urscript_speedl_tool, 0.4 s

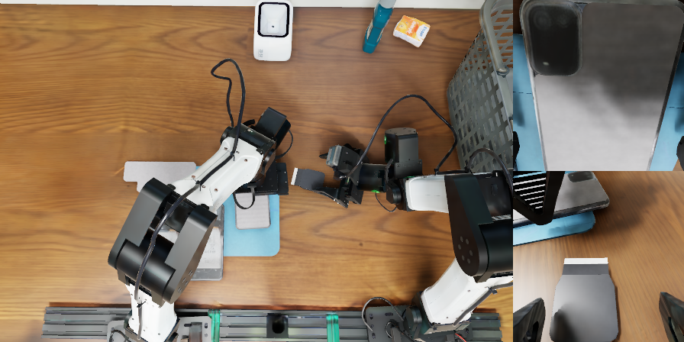R 139 892 280, -83 50 24, 26 -3 97, 72. L -12 892 248, 0 100 -1, 100 0 6, 98. Camera 919, 0 95 31, 100 0 0

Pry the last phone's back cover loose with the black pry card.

speedl(in_tool([-0.002, -0.003, 0.001, -0.01, -0.01, 0.01]), a=5) # right
rq_move(69) # right
speedl(in_tool([0.001, -0.001, 0.006, 0.00, 0.00, 0.00]), a=5) # left
rq_move(1) # left
